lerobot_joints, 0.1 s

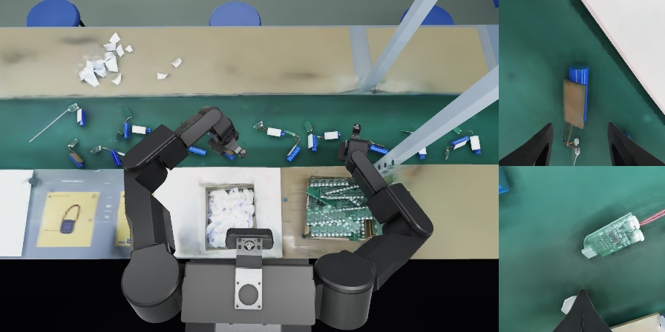R joints -36 45 53 -80 -56 -38 73, 459 -380 4, 13 -15 -98, -19 -97 13, 0. L joints 63 -18 -73 64 24 -85 -50, 468 104 57, -1 1 -100, -78 62 1, 47. Camera 53 -1 1164, 30 1 -95, 3 -100 0
{"right_j1.pos": -36.1, "right_j2.pos": 45.3, "right_j3.pos": 52.8, "right_j4.pos": -80.1, "right_j5.pos": -55.9, "right_j6.pos": -38.2, "right_j7.pos": 72.7, "right_grip.pos": 0, "left_j1.pos": 63.5, "left_j2.pos": -17.8, "left_j3.pos": -72.9, "left_j4.pos": 63.8, "left_j5.pos": 24.2, "left_j6.pos": -84.8, "left_j7.pos": -50.2, "left_grip.pos": 47}

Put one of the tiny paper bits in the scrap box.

{"right_j1.pos": -37.6, "right_j2.pos": 42.0, "right_j3.pos": 55.4, "right_j4.pos": -80.0, "right_j5.pos": -55.7, "right_j6.pos": -41.5, "right_j7.pos": 72.3, "right_grip.pos": 0, "left_j1.pos": 63.5, "left_j2.pos": -17.8, "left_j3.pos": -72.9, "left_j4.pos": 63.8, "left_j5.pos": 24.2, "left_j6.pos": -84.8, "left_j7.pos": -50.2, "left_grip.pos": 47}
